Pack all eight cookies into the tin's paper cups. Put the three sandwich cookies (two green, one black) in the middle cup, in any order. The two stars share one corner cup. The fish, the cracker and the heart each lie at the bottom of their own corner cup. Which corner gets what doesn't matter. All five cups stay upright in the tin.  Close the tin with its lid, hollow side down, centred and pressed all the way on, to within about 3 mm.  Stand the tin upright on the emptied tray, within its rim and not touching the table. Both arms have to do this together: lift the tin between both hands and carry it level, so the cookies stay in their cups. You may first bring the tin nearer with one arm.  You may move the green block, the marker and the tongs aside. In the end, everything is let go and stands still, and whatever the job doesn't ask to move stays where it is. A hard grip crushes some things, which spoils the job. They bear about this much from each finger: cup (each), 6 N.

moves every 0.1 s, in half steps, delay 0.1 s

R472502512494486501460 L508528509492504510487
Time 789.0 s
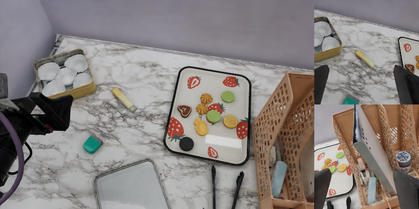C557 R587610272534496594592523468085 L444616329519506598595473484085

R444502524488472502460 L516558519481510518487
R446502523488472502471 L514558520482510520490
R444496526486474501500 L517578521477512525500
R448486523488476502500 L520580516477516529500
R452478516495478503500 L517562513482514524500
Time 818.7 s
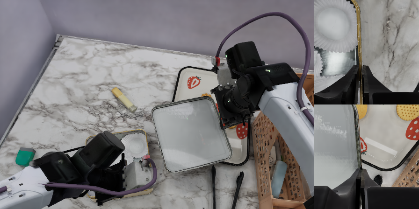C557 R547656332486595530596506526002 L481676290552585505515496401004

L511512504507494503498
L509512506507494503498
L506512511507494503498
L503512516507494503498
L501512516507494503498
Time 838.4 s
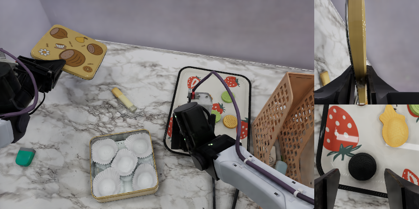C557 R526676332499573568600503498062 L432640374514518597536408512012

L510518488487496446490
L510518488487496446490
L510518488490500459490
L508520488492502473490
L508520488493504487490
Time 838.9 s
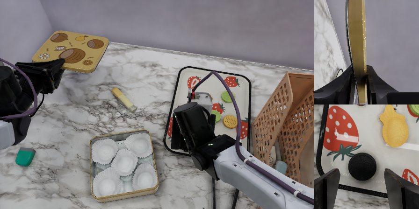C557 R526676332499573568600503498062 L432640374514518597507402517012

L507520486494504493490
L507522486495504497490
L507522486496504499490
L508520488496504499490
L505510493
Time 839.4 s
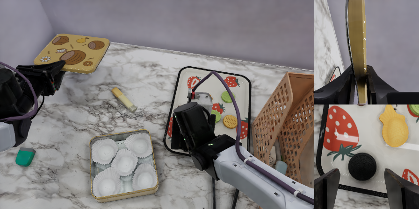C557 R526676332499573568600503498062 L433642373516519597502402519012

L504502497
hold
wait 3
R500514500498500498500
R498530502496500499500
R498542502493500497500
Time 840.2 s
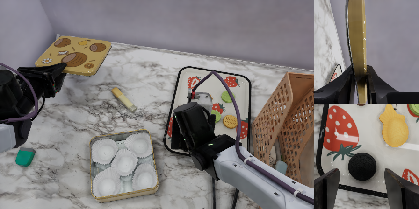C557 R526677332499573568600503498062 L433642373517520597502402520012

R497544505493500497500
R495534507495500497500
R494516509
R492506512
R494506511502500502500
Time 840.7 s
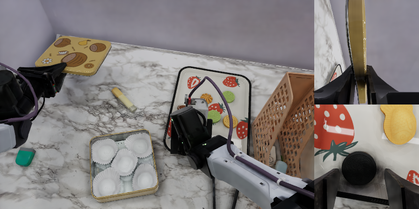C557 R527685331501577564600500498062 L433642373517520597502402520012

R494510511500500500500
R496516511
R496518509498500500500
R497512507
R499512504
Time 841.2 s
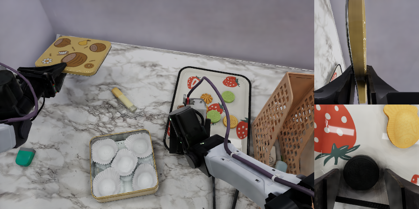C557 R526686332501577564600500498062 L433642373517520597502402520012

R500512502
R500512500
R500512500
R500512500
R502512500
R502512498
R503512495
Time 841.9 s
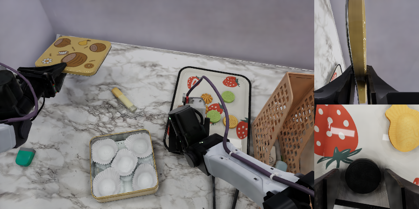C557 R525686333501577564600500498062 L433642373517520597502402520012

R503512495
R503512493
R503512493
R505512493
R505510493
R505510493495500497472
R505510493495500497472
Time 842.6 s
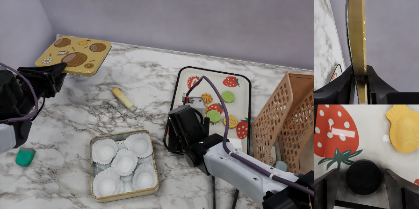C557 R525686334501576565600500498058 L433642373517520597502402520012

R503510493496500499480
R504510491496500499490
R504510491496500499490
R504510491496500499490
R504488491500500500490
R504464489505500503490
R504444489509500506490
R506422489512500508490
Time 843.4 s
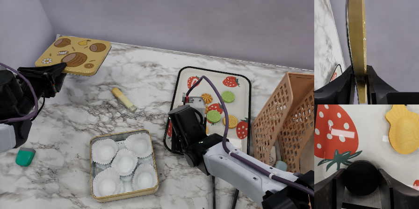C557 R525686334501576565600500498045 L433642373517520597502402520012

R504424491512500508490
R502426498514500507490
R501434504513502505490
R502438508513502505490
R502438510515502505490
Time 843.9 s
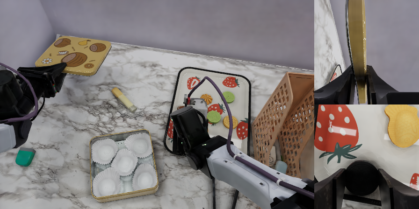C557 R525685331499577564600501499045 L433642373517520597502402520012

R500436510515502505490
R500440510515502505490
R500450512513502503490
R502470508509502502490
R503492505
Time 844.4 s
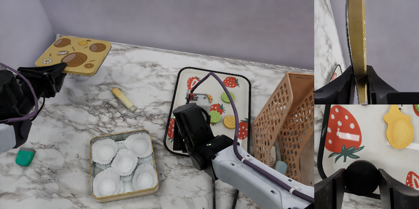C557 R525677332497573568600504499045 L433642373517520597502402520012

R505502503
R505504503
R503504504
R502504502
R502504502
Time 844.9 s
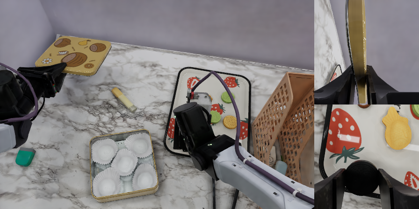C557 R525676332498573569600504499045 L433642373517520597502402520012

R500504502
R498504502
hold
hold
hold
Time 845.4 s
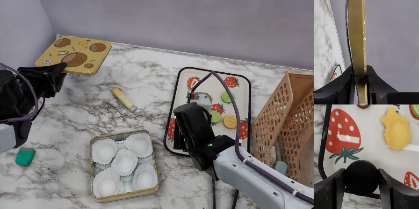C557 R525676332498572569600504499045 L433642373517520597502402520012

hold
R500504500
R500504500
R486460493505498503490
R471414486512498508490
R436390468514490509490
R405368452517484513490
R417390462515486511490
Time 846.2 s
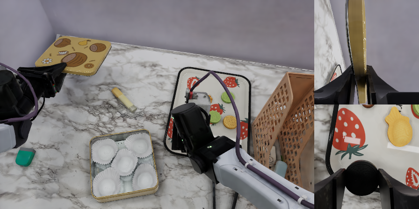C557 R522671330496571571600505501045 L433642373517520597502402520012

R423426463506486507490
R435462462498488502490
R428478456496486499490
R431482461496486499490
R428488459496486499490
